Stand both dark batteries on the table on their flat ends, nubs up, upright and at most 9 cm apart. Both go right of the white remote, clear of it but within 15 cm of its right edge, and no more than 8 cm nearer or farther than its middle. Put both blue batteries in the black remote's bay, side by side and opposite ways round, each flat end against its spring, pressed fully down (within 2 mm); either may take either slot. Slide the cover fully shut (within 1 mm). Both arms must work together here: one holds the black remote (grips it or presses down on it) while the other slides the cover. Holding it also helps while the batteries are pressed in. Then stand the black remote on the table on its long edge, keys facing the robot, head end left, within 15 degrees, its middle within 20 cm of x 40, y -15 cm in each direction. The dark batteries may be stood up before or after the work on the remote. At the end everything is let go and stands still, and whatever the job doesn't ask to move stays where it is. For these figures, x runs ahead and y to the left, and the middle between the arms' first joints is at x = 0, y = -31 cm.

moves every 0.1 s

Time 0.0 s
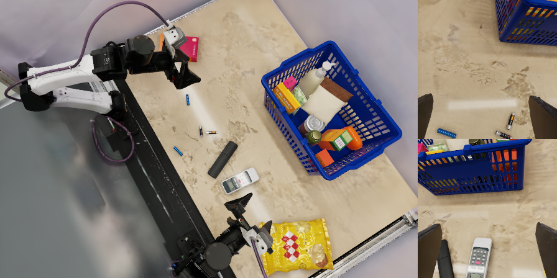C576 R534721257576515563559525423088 L486728363588537530541471413089

R494511509497498501467
R488522517495495501467
R483532525492493501476
R491524516494498501500
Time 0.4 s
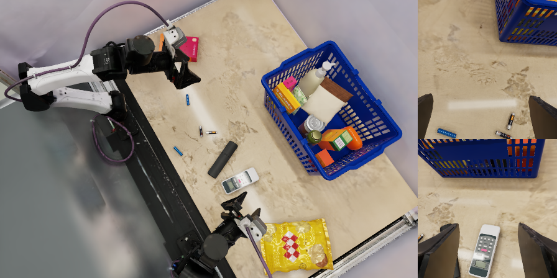C576 R528729263569521570566521428056 L486728363588537530541471413089

R494519514495501499500
R496519515496501499500
R490527523495498499500
R494520517497500500500
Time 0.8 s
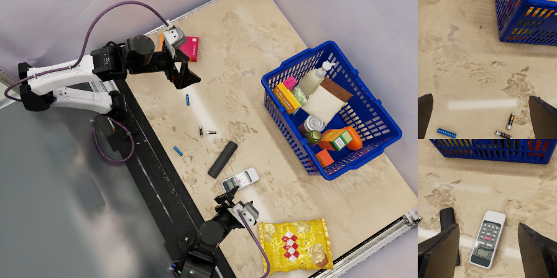C576 R524738268564527571570516431056 L486728363588537530541471413089

R495518517498501499500
R495518518499501499500
R490525523497498499500
R488531525496497499500
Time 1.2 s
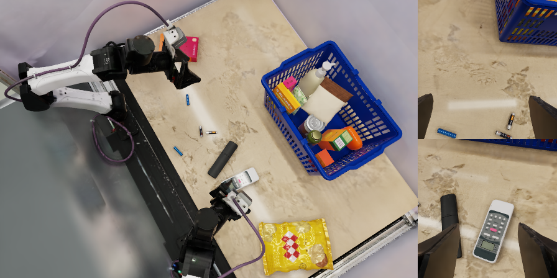C576 R521745272562532572573512432056 L486728363588537530541471413089

R489531525497498499500
R489529525498498499500
R489528525499499499500
R489528525500498499500
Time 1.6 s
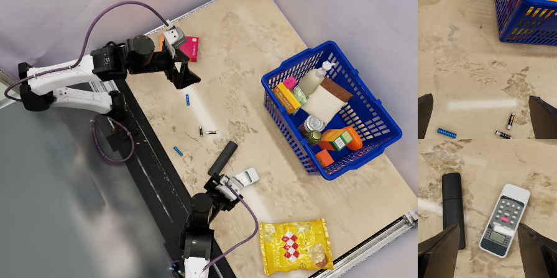C576 R515760280556540572577505437056 L486728363588537530541471413089

R489528525500498499500
R489528525501498499500
R489527526502498499500
R489525525502498499500
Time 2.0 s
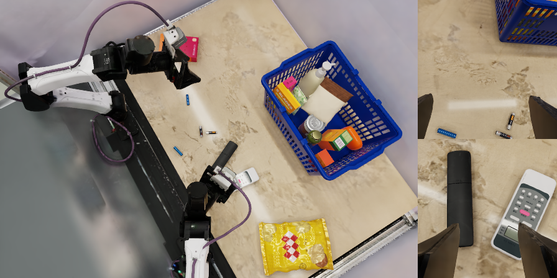C576 R511774286552547571581500441056 L486728363588537530541471413089

R493513520504500499500
R494507519505500499500
R495502518507500499500
R495506516505500498500
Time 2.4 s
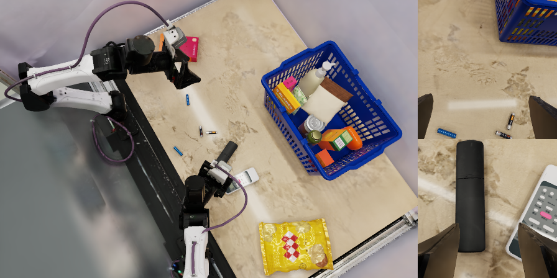C576 R508780290550549572583499444056 L486728363588537530541471413089

R495509512503500498500
R496505511504501498500
R498502510504501499500
R499501509504501499500
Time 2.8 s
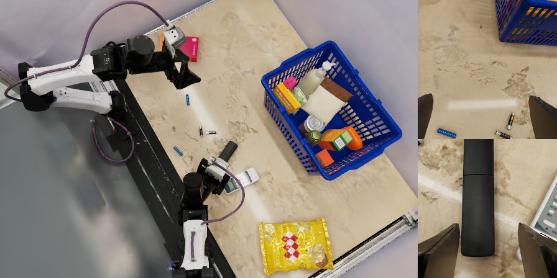C576 R507784292548549572584499445056 L486728363588537530541471413089

R499501507503501499500
R498502507503501499500
R497503507
R497501506503501499500
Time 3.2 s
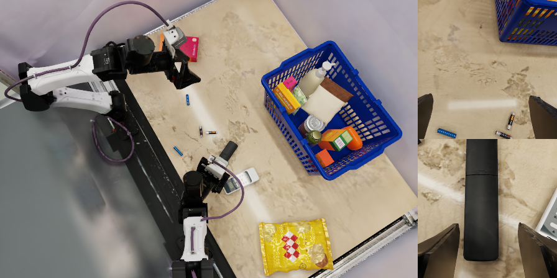C576 R506786294548550572584498445056 L486728363588537530541471413089

R498498504503501499500
R500495503503502499500
R500495503503502499500
R500495502503502499500
R500495502503502499500
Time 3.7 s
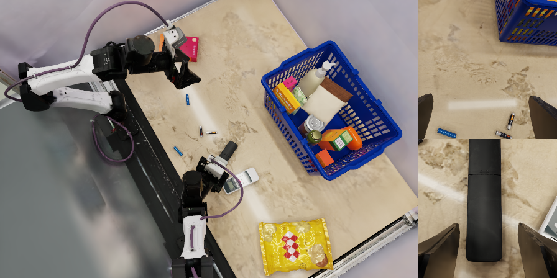C576 R506786294548549573584499446056 L486728363588537530541471413089

R500495502503502499500
R501496501
R502498501
hold
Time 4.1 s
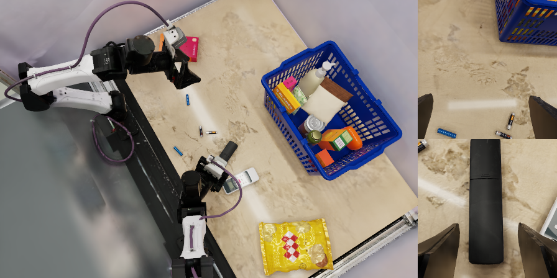C576 R506785295549547573583500444056 L486728363588537530541471413089

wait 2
R500502499
R500502499
R500502499
R500502499
R500502499
R500502499
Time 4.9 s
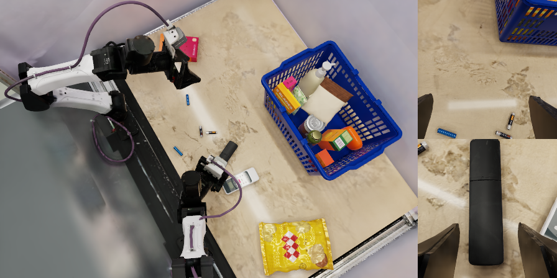C576 R506785295550547573583500444056 L486728363588537530541471413089

hold
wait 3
R498507500
R497513500
R497515500
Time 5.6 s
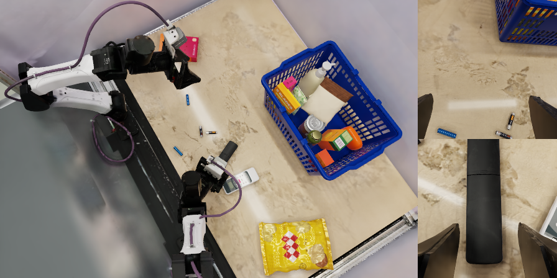C576 R506789294550549572583498444056 L486728363588537530541471413089

R497512502
R497505505503500500500
R498503506504500500500
R498500505504500500500
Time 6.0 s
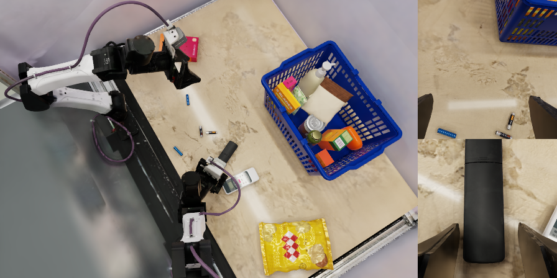C576 R505793294549550572583497445056 L486728363588537530541471413089

R499500504504501500500
R499501504503501500500
R499503504503501500500
R499503503
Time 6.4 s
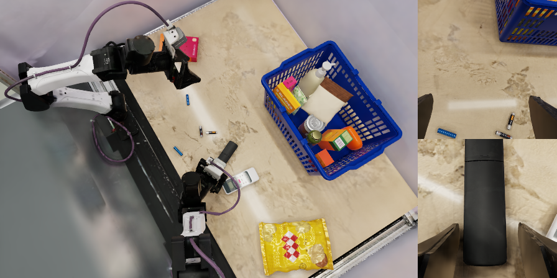C576 R505794294550549572583499444056 L486728363588537530541471413089

R499500503
hold
hold
hold
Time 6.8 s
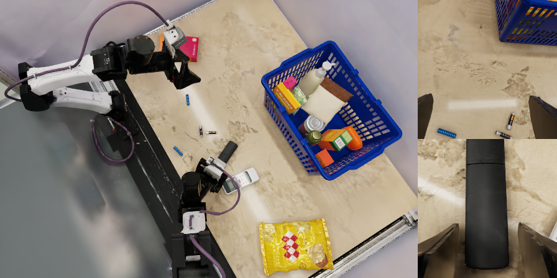C576 R506794295550548573583499444056 L486728363588537530541471413089

hold
hold
hold
hold
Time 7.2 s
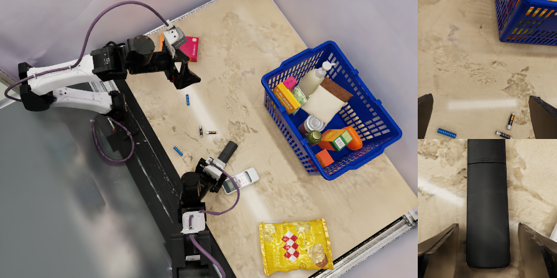C576 R505794295550547573583499444056 L486728363588537530541471413089

hold
R500500500500500500460
R500500500500500500460
R500500499500500500460
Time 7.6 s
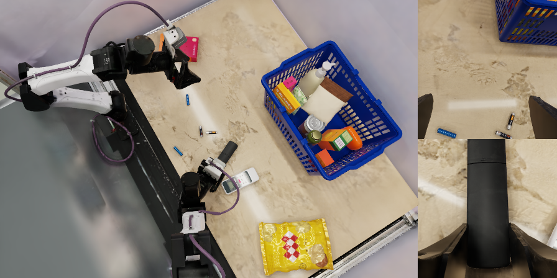C576 R505794295550547573583499444038 L486728363588537530541471413089

R500500500500499500463
R500501500500500500462
R500500500500500500462
hold
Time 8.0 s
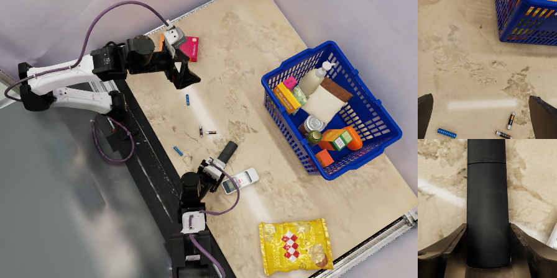C576 R505794295550547573583500444038 L486728363588537530541471413089

hold
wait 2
R500493500501500499490 L505508496497495505463
R500485500502500498490 L510515493494490511463
R501479501503498497490 L514522490491485516473
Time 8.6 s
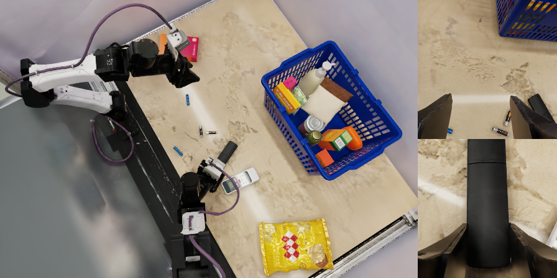C576 R505793295550547573583500444038 L488731361585543530544471415053

R502473503504497497490 L515520493491481517500
R506475507503494497490 L512519496491477517500
R508481510501490497490 L508516497491476516500
R509485516500485498490 L508515497491476515500
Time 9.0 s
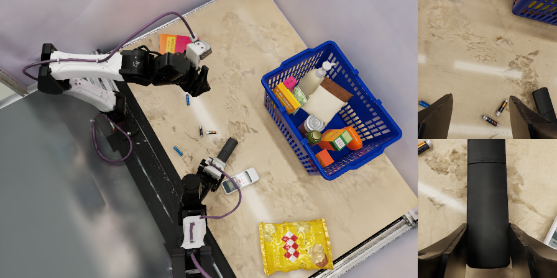C576 R505788296548543577585501447038 L493739357571561535560474424052

R509486521500482498490 L507519497491476516500
R506483527502478499490 L506522495490477517500
R504479533504475499490 L506524494489477517500
R504477538505474499490 L506524493488477515500
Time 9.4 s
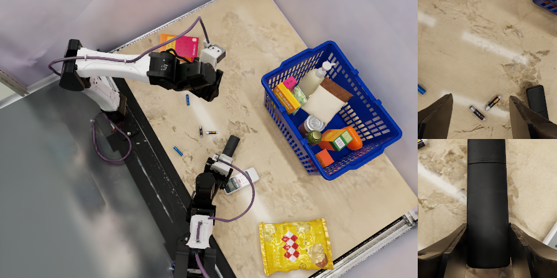C576 R511788298536548580591499459038 L499748354550577539579478443052

R503478539506473499490 L505525492488478515500
R503480539507473499490 L504527490487478514500
R503481538507473499490 L505527487485479514500
R504482538508473498490 L505529486483479513500
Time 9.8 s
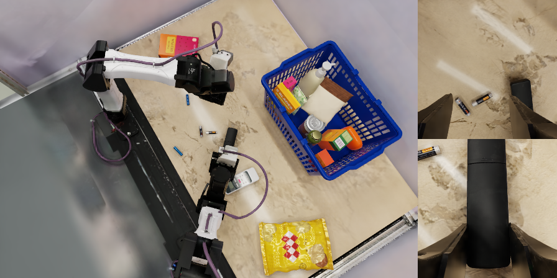C576 R513789304521550584597500475038 L503756352533586538590483460052

R505481538509473498490 L506529485482479512500
R505483537509473498490 L505530486482479511500
R506485535508473498490 L506530487481479511500
R504487531508476497490 L507530488481478511500
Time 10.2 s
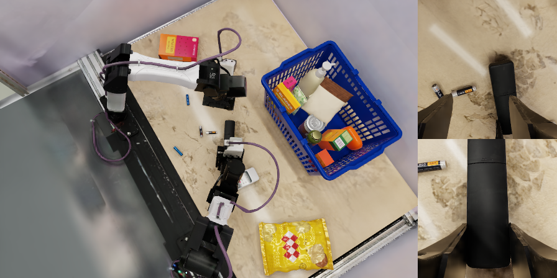C576 R516791313502549587600502496038 L508769346517595525598487482052

R502489526506479497490 L508530487480478511500
R500493518504483498490 L507529487481479510500
R500493515504487498490 L505525488483481509500
R501492512504490498490 L503519489485484508500
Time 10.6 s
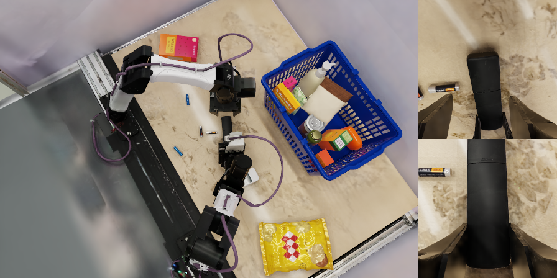C576 R516793316492549587600502508038 L511779343506599511600494502052

R502492510504493499490 L502514492489488506500
R503490510504494499490 L501511495492492504500
R504488511504495499490 L499510497495494504500
R504489511504496499490 L500509499496495503500
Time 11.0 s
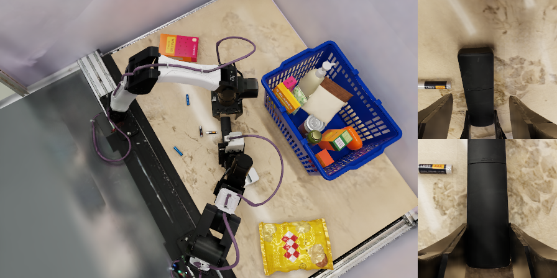C576 R515794316490549586599502511038 L512783341503600503600497509052

R503489510503496499490 L498511500497496503500
R503490509503496499490 L498511501497496503500
R503491509503496499490 L497512502498496504500
R504491508503497499490 L494514502498496505500
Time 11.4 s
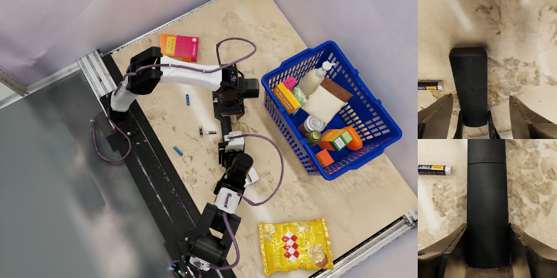C576 R516793317490549586599501511038 L514785340504600501599496512052

R503491508503497499490 L492513502498497505500
R503491508503497499490 L492510502498498505500
R504491508503497499490 L492506502499498505500
R504491507503497499490 L492505502499498505500
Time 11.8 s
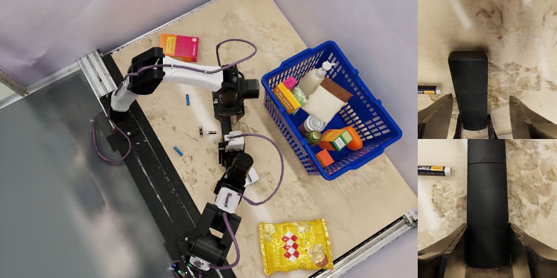C576 R516793317490549586599501511038 L514787340503600500599497513052

R503491507503497499490 L492505502500499505500
R501492505503497500490 L492504502500499504500
R501494504 L492503502500499504500
R500497502 L492502502500499504500
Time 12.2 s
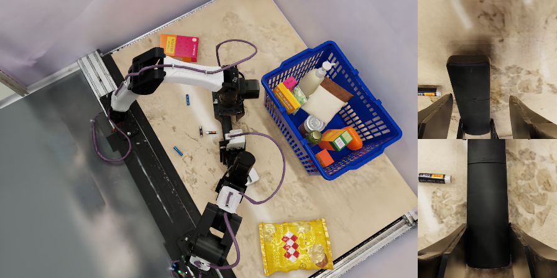C576 R516792319487547587599501514038 L514787340502600500599498514052

L493502502500499503500
L494502501
L496501500
L497501499
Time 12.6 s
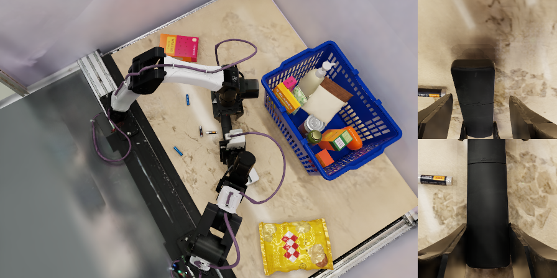C576 R516791319487547587599501515038 L513788341500600500599500514052

L498500500
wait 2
R500502500
R500504500
R500505500499501499490
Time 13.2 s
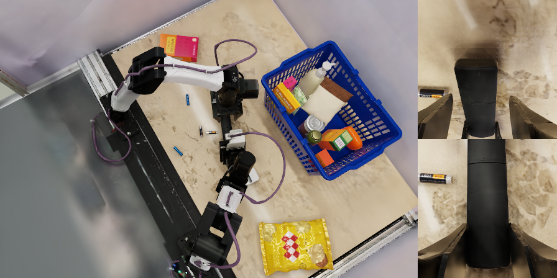C576 R516792319486548587599501515038 L512788341499600500599501514052

R501505500
R501504501
R503504500
R503505501
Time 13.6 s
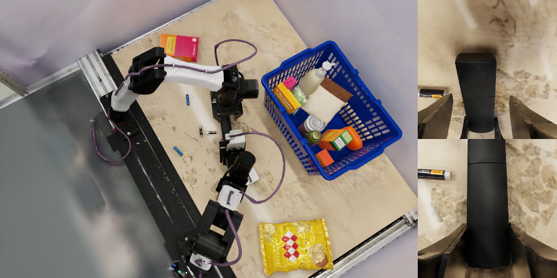C576 R516794318486549586599502515038 L512788341499600500599501514052

R503505501
R502504500
R502503499
R502503498
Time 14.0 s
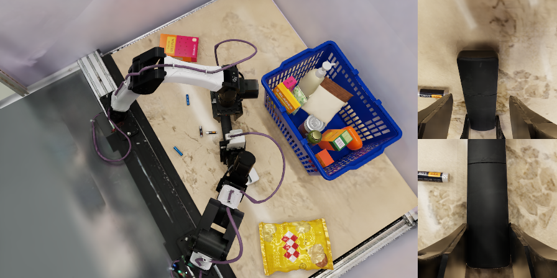C576 R516794319487548587599501515038 L512788341499600500599501514052

R502503498
R502503498
R501503498
R501503497
R500503497
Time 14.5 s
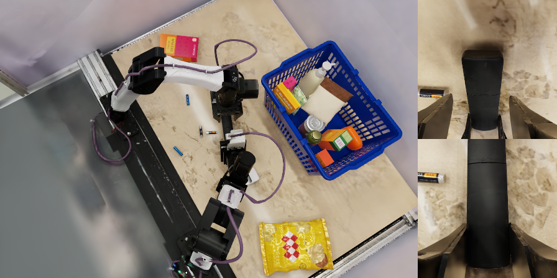C576 R517794319488547587599500513038 L512788341499600500599501514052

R499503497
R498503497
R498503497
R498502498
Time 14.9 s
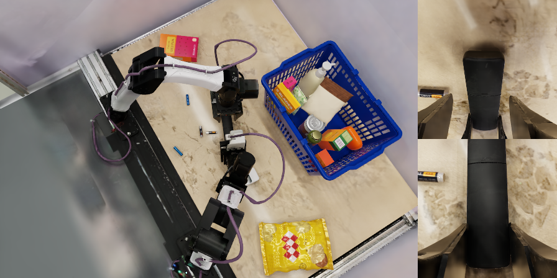C576 R517794319489547587599499513038 L512788341499600500599501514052

R498502498
R498502498
R498502498
R498502498
R498502498
R498502498
R499502498
R498502499
R499502499
R499502499
R499502499
R499502499
R499502499
R499502499 L501505499
R499502499 L503508499
R499502499 L503511498500501500500
R499502499 L504513498
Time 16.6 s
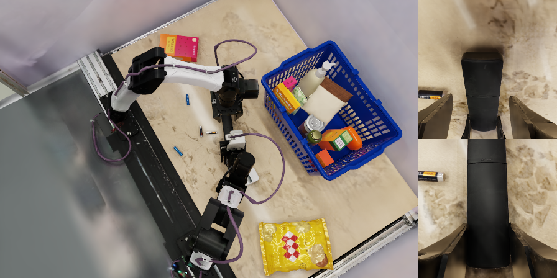C576 R517794319489547587599499513038 L513788341500600500599500514052

R499502499 L503515498
R499501499 L502518498
R499501499 L500521498
R499501499 L500520498
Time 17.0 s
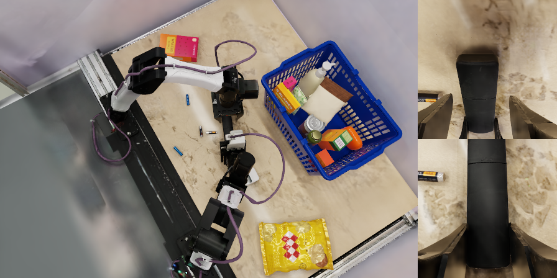C576 R517794319489547587599499513038 L513789341502600500599499514052

R499501499 L499519498
R499501499 L500516498
R499501499 L499515498
R499501499 L499515499500501503500
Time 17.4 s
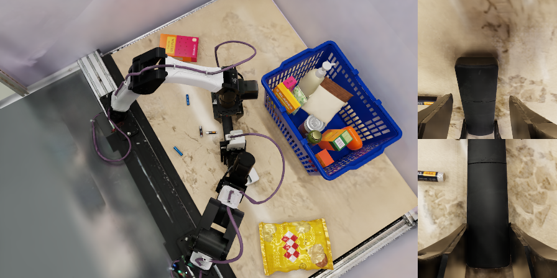C576 R517794319489547587599499513038 L513790341502600500599498514052

R499501499 L499515498500501503500
R499501499 L499513499
L499508499
R499501499
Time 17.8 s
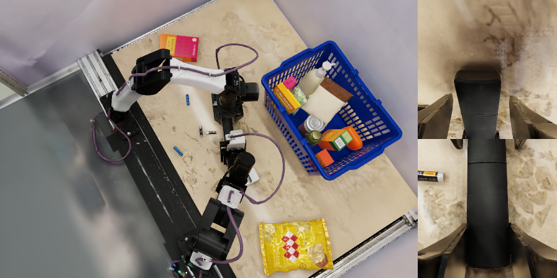C576 R517794319489547587599499513038 L513794341499600500599501514052

hold
hold
L499499500500500500460
L499499500500500500460
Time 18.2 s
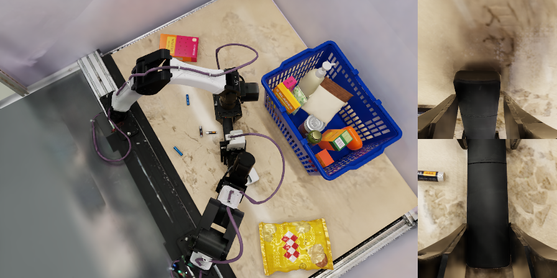C576 R517794319489547587599499513038 L513794341499600500599501514039

L499499500500500500460
L500499500500500500463
L500499500500500500463
L500499500500500500463
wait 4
L500499506
L499499511
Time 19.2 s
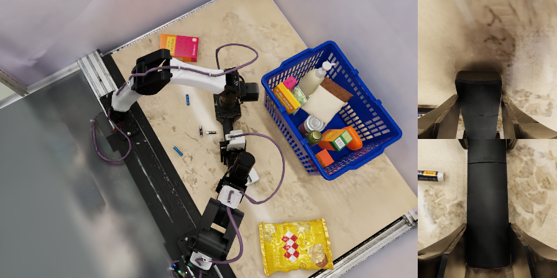C576 R517794319489547587599499513038 L513794341499600500599501514037

L499499513
L499500512
L498500514
L498500517
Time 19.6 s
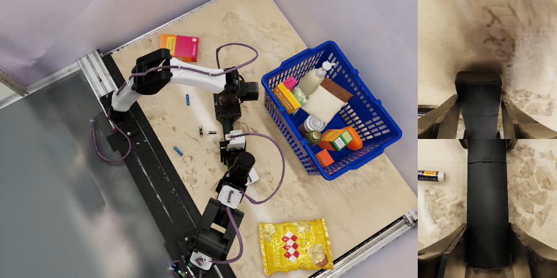C576 R517794319489547587599499513038 L513794341499600499599501513037

L498500520
L497500523503500500490
L497500525504500500490
L498500524505500500490
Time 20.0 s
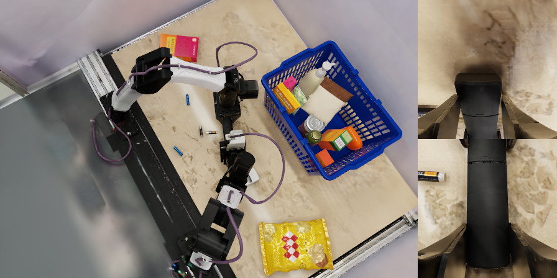C576 R517794319488547587599500513038 L513794341499600496599501513037

L498500524505499500490
L498500523506499500490
L498500520505499500490
L498500513505500500490
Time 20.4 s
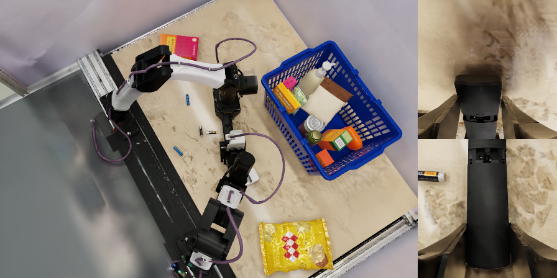C576 R517794319489547587599500513038 L512794345499600496599501513037

L499500511505500500490
L499500511505500500490
L499500510504499500490
L499500509503499500490
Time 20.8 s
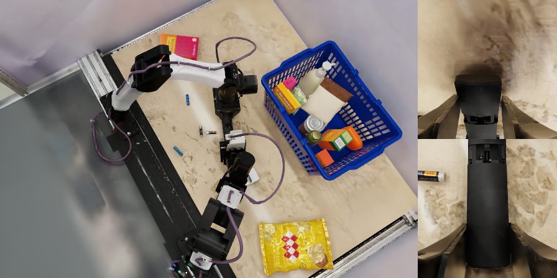C576 R517794319488547587599500513038 L512794346499600498599501513037

L499500506
L500500502
hold
L500501498
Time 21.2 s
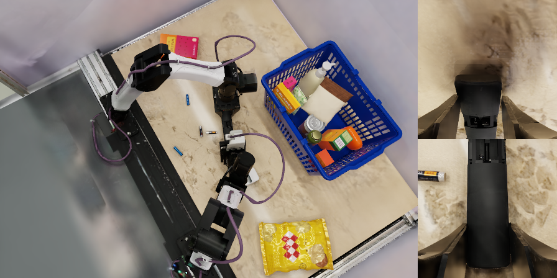C576 R517794319488547587599499513038 L512794348499600501599501514037

L500501498
L500501498
L501501498
L500501498
L500501498
L501501498
L500501498
L501501498
L500500498
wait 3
L500487503
L499474507
L498475521
L497477530
L498482533
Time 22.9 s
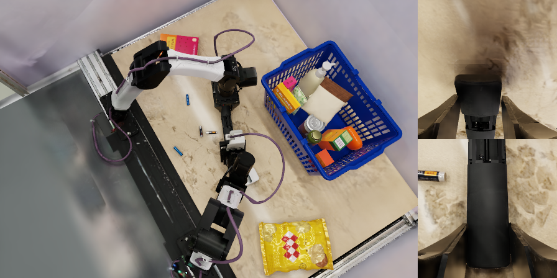C576 R517794319488547587599499514038 L511793354498600502599502516037

L498484528497502499490
L501484514497504498490
L503489506497504498490
L503495501496504498490
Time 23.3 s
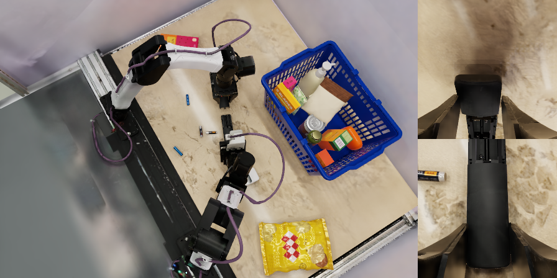C576 R517794319488547587599499514038 L510792361497600502599502516037

L503498501496503498490
L503501501496502498490
L503504500496502498490
L503506498496502499490
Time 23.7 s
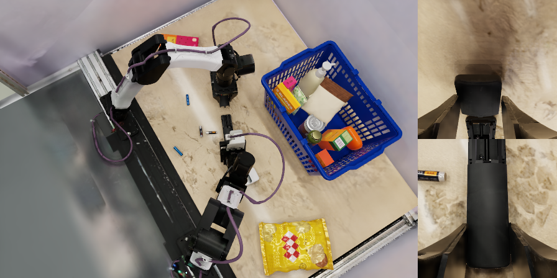C576 R517794319488547587599499514038 L510793362499600503599501515037

L502508496496502499490
L503508496496501499490
L502507496496501500490
L502504496496501500490
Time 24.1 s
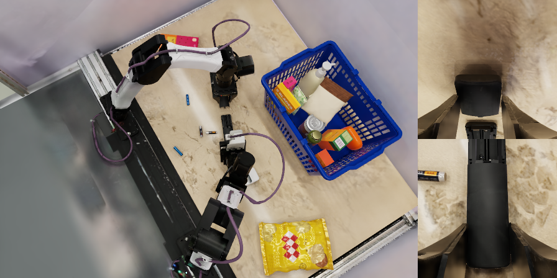C576 R517794319488547587599499514038 L510795362499600503599501514037

L502502496496501500490
L502501496496501499490
L502501496496501499490
L502501496496501500490
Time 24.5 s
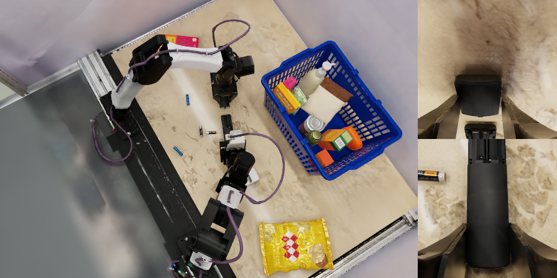C576 R517794319488547587599499514038 L510795362499600503599500514037

L501500496496501500490
L501500496496501500490
L501498497
L502498497
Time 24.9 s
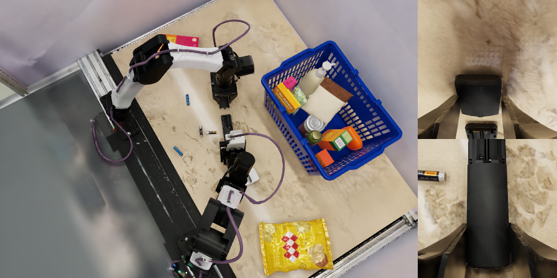C576 R517794319488547587599499514038 L510796362499600500599501514037

L502498499
L502497500
L501497500
L500497500
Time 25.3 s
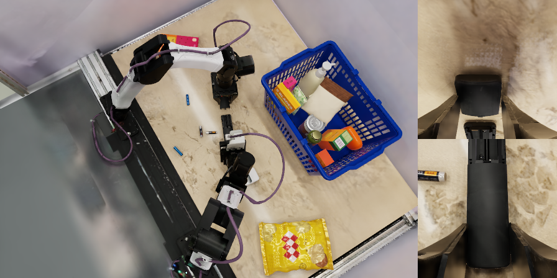C576 R517794319488547587599499514038 L510796361499600499599501513037

L500498500
L500498500
hold
hold
